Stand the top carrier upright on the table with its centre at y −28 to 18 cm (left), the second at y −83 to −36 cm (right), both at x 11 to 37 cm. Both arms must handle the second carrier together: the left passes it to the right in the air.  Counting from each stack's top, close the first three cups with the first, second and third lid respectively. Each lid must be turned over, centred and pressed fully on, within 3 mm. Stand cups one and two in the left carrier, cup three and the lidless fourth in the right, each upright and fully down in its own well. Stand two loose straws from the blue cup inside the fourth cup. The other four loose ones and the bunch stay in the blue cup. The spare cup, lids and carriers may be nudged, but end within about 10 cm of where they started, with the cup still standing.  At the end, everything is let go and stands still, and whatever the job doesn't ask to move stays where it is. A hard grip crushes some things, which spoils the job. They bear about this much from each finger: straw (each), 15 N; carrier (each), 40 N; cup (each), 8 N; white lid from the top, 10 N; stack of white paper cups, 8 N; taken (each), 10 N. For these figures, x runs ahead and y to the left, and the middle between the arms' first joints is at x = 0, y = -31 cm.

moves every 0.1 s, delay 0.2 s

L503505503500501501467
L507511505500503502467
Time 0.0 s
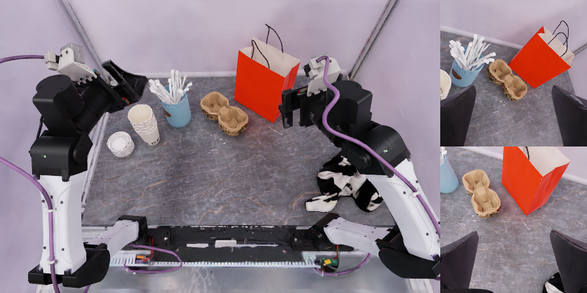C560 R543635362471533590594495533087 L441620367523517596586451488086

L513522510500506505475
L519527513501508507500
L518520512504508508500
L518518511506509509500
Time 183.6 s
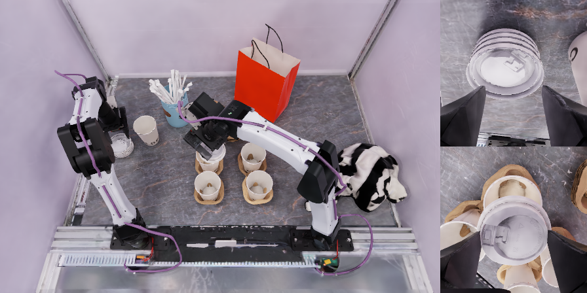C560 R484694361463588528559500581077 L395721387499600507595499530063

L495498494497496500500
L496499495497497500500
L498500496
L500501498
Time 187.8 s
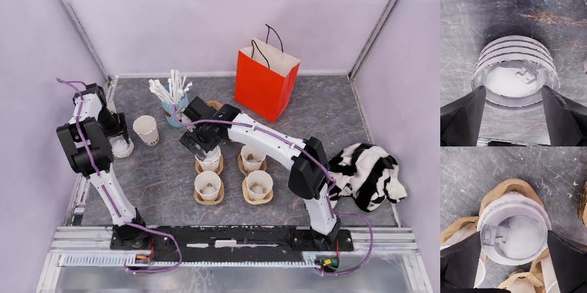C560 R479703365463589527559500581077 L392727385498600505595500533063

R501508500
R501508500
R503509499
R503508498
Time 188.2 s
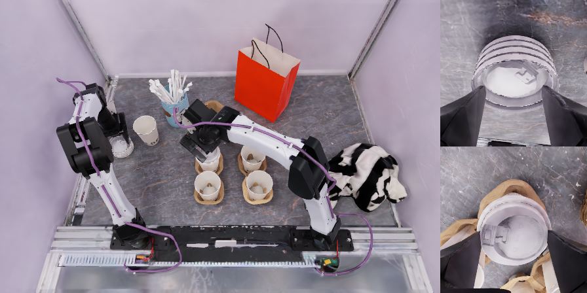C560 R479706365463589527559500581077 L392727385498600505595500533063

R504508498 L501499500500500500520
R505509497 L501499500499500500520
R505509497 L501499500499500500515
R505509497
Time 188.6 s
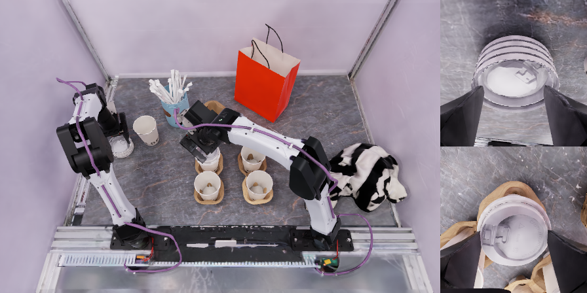C560 R479706365462588528559500580077 L392727385498600505595500533074

R506509496
R506509496498500498500
R506509496498500498500
R505509497498500497500
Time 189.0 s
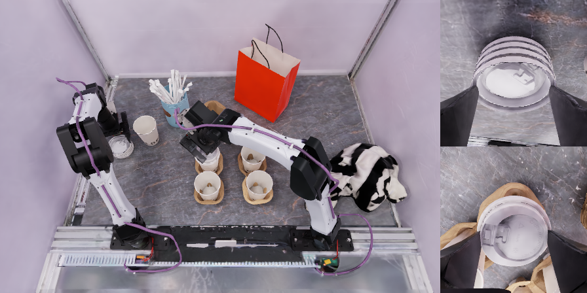C560 R479706365461588529559500580077 L392727385498600505595500533080

R505509497497500497500
R505508497497500497500
R505508497497500497500 L500502500
R504508497497500497500 L500502500
R504508496498500497500 L500502500
R504508496498500497500 L500502500
R504508497498500497500 L500502499
R504508497498500497500 L500502499
R504508497498500497500
R504508497498500497500 L500502499
R504508497498500497500 L500502500
R503504498498500497500 L500500499
R502500499498500497500 L501498499
R502500499498500498500 L501491499
L501485499
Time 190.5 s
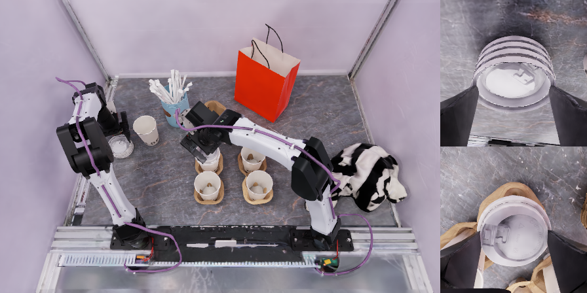C560 R479706365461587529559500580077 L392727385498600505595500533080

L500479500
L500476500
L500476499
L501479497
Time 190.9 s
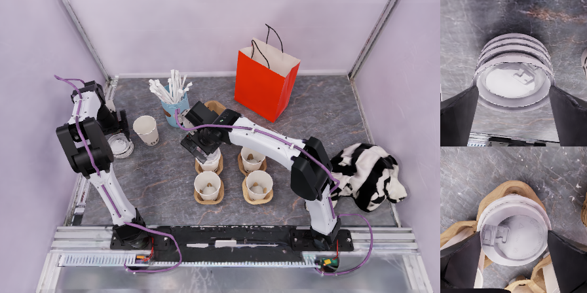C560 R479707365462588529559499580077 L392724385498600505595500533080

L501483497
L501483497
L500482498
L500481499
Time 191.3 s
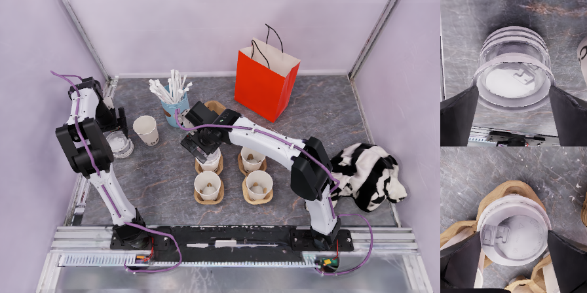C560 R480707365462588529559499580077 L392720385499600504595500533080

L500482499
R500499500499500499514 L501484499
L501487499
L501488499
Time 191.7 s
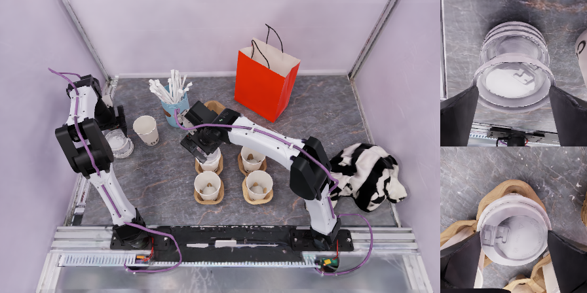C560 R480707365463589528559499580078 L392718385499600504595500533080

R500498500500500501496 L500489500
R500497500 L500490500
R500497500 L500490500
R500498499 L499490501
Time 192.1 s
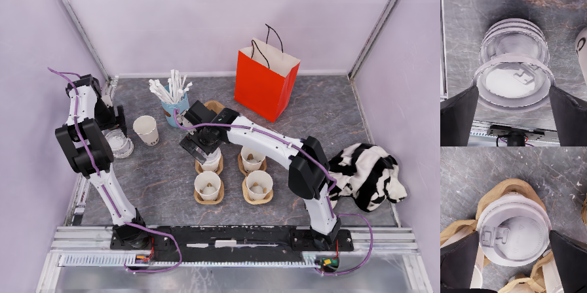C560 R480707365464589527559500580083 L392717385499600503595500533080

R500497500 L499490501
R500498500 L500491501503500501500
R500498500 L500492500
R500498499 L500493500
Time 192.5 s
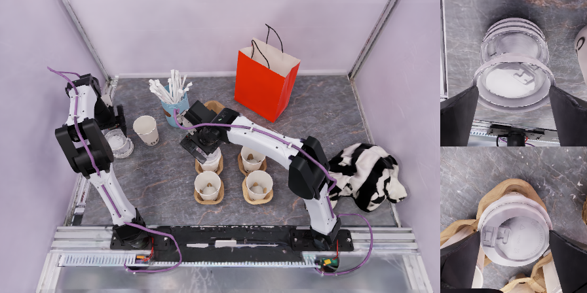C560 R480707365464589527559500580081 L392717385499600503595500533080

R499498499 L500494499
R500498500 L500497499
R500498500
R500498500 L501503498
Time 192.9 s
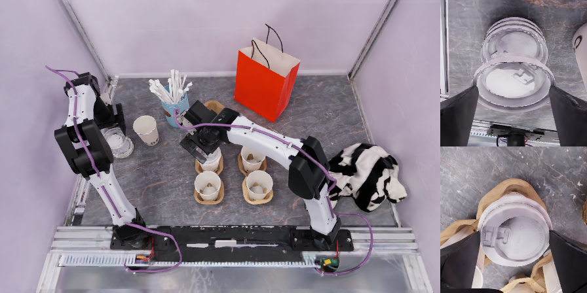C560 R480707365464589527559500580081 L392714385498600505595500533080

R500498500 L501504498
R500498500 L501504498
R500498500 L501503498
L500503498
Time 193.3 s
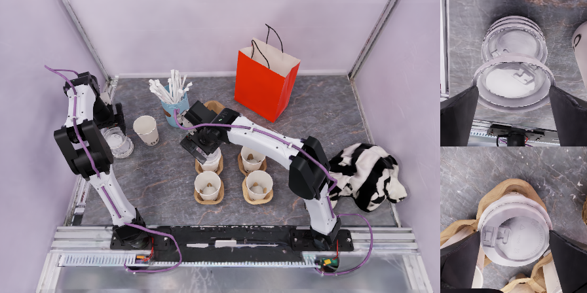C560 R480707364464589527559500580081 L392714385498600506595500533080

R499498500 L500503499
R500498500
hold
hold
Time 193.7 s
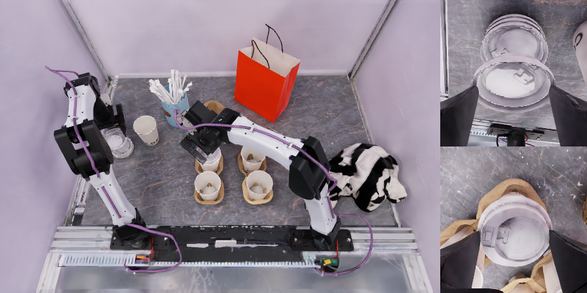C560 R480707364463589527559500580081 L392715384498600505595500533080

R499493500 L504497498502500498500
R499488500 L508493496503500496500
R500475500 L518482490508500491500
R500462500 L527470488513500487500
R497458503 L533462486517500484500
R494463505501500503500 L534460488519500483500
R497480504 L527471494515501486500
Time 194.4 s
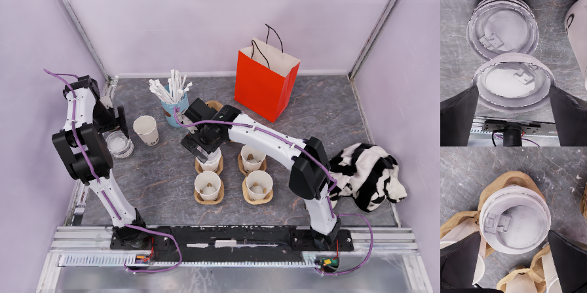C560 R481702363464590526559500581081 L398711379505600508594492532080

R497492507495500504505 L529476495515501484500
R496497511492501507505 L532478495515501482500
R494496513494501508500 L526484496512501485500
R491493517492502512500 L529477498515501484500
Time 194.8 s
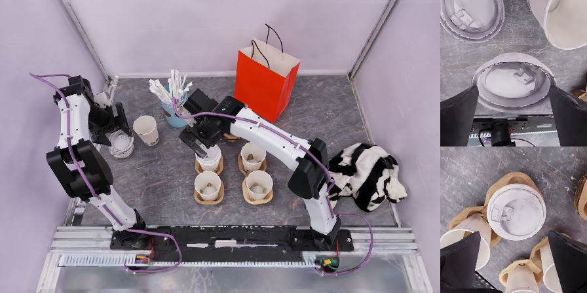C560 R481695363462590524559503581083 L406701375518596522592476530080

R487490517490501516500 L532475501517500483500
R485489519487501520500 L538476498518500479500
R484489521485501521500 L540474499520500478500
R485490522485501522500 L540475504521501477500
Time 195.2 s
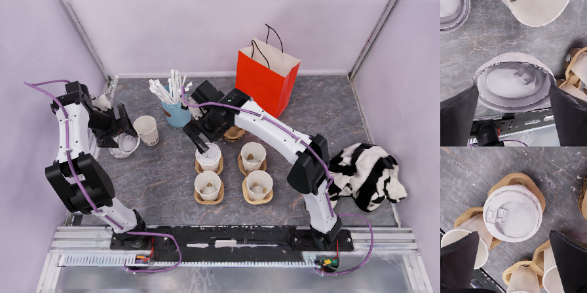C560 R482695367456589515561517578085 L414696371530590532588461526080

R482489521485500523500 L541477508522501477500
R481489518485499524500 L541482513521501477500
R479486520486499525500 L542484516522501477500
R479486521487500525500 L543485520523502477500
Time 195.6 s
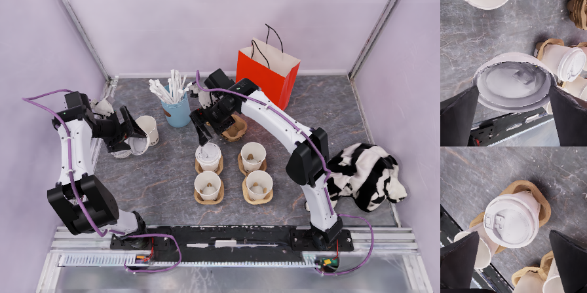C560 R483696372444583502560539569085 L425691367545577545580443519080

R480485522487500526500 L543485522523503477500
R481486522487500526500 L542487526524503477500
R481486523487499526500 L541488529525502477500
R482488524487499526500 L541490531525502477500
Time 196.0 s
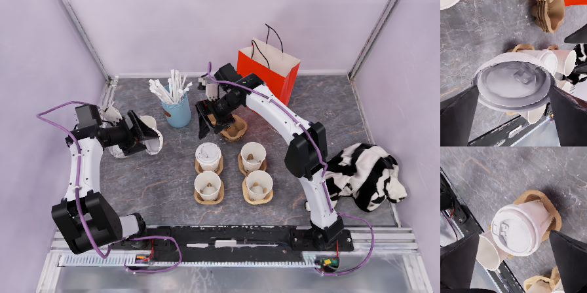C560 R481696377430571491554561558085 L437691368557560556567427510080

R483488523487499526500 L540488534526502478500
R484488522488500526500 L539487537528502478500
R486487522488500526500 L539488538529501478500
R487490521488500525500 L538493536528501479500
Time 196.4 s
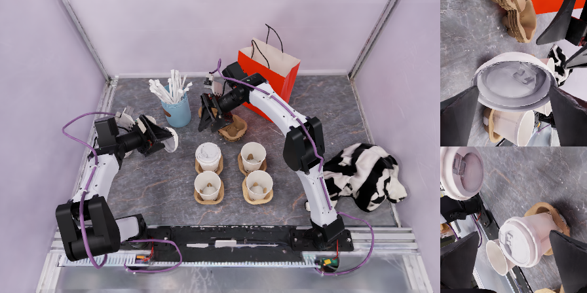C560 R479697382418555483543579544085 L449696373566540563552414500080

R489495520488499523500 L537495533527501480500
R490498517490498519500 L532491529526500482500
R491498517490498520500 L526487525525499484500
R492497518490499521500 L521484521524498486500
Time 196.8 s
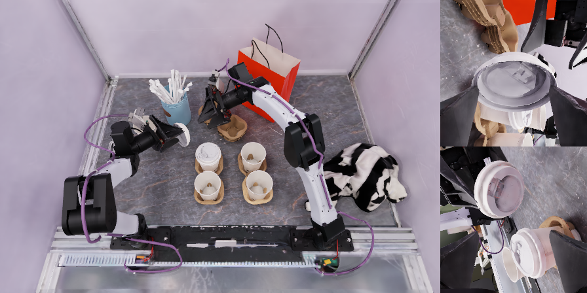C560 R477696387409536479530591530085 L458701380572521566538408489080

R494496514493499518500 L513479515521498490500
R495496516494499517500 L506475510518498494500
R495493517496499517500 L501475506515498496500
R495493515496498517500 L501483504511499498500
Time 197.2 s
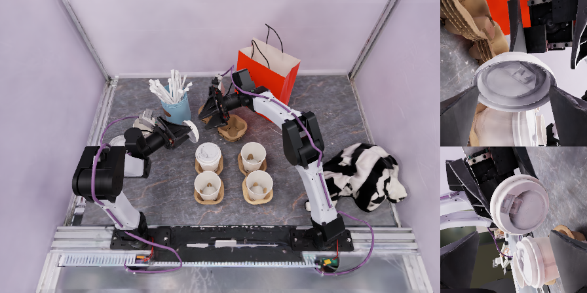C560 R476698391405521478518597515085 L464703385573506568527406479080

R497495512499498513500 L502489503507500498500
R495496508499498512500 L502494502505500499500
R494494505500499511500 L502496502504500499500
R493495504501499510500 L501498502503500500500
